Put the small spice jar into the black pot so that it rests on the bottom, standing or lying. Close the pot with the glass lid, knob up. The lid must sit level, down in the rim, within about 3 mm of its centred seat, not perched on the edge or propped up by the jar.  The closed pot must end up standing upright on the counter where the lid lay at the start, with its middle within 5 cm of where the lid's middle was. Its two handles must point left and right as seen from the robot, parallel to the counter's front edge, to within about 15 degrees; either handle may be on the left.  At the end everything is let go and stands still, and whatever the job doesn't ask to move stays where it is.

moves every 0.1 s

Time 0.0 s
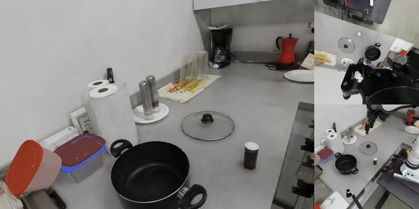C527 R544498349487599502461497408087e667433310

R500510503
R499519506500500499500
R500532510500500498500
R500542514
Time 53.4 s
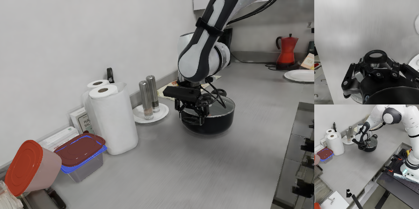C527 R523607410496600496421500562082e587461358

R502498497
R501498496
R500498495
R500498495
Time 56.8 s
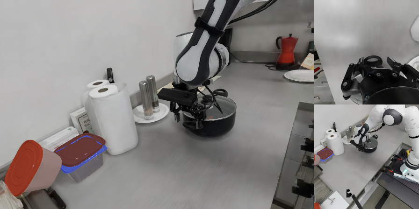C527 R517605403495600499422497562087e586459352

R494467492502500495500
R500462495501501495500
R504465497501501494500
R508472498501501494500
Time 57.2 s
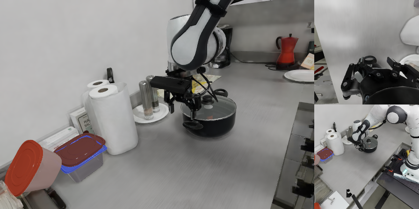C527 R513592400494600499422496562087e589453348

R511486499501501494500
R512499499501500494500
R512508500501500493500
R512512501501500493500
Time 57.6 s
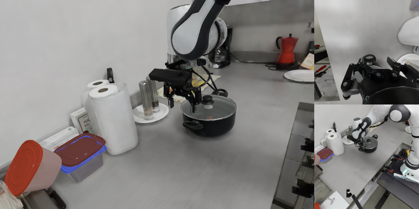C527 R513587399494600498422497562087e592450347

R510512502502500493500
R509511503502500494500
R506510503502501495500
R502509503501501497500
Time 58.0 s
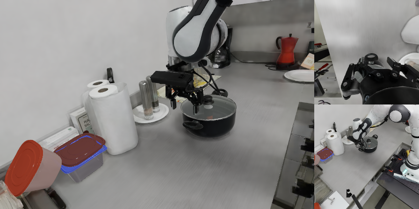C527 R516588399498600499422499563087e592450346

R500507503
R498505503
R496502504
R495499503
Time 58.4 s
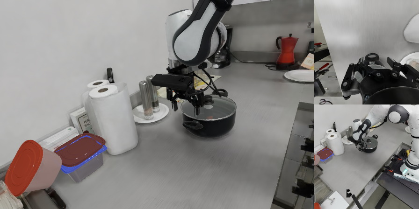C527 R516590400500600500422500563087e591451346

R496498502
R497499501
hold
hold
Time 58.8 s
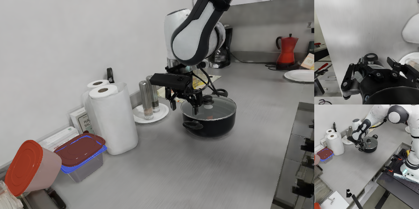C527 R515590400499600500422500563087e590452346

hold
hold
hold
hold
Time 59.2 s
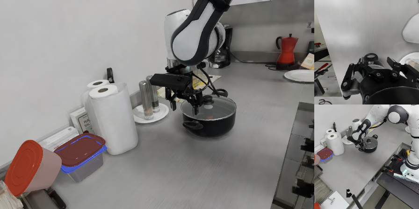C527 R515590400500600500422500563087e590452346

hold
hold
hold
hold
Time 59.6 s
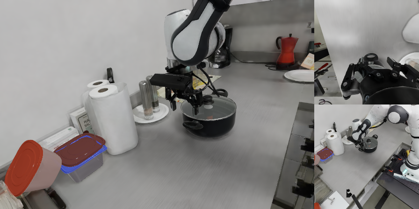C527 R515590400500600500422500563087e590452346

hold
hold
hold
hold
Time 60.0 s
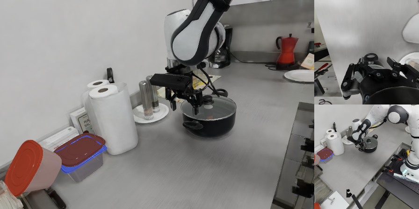C527 R515590400500600500422500563087e590452346

done
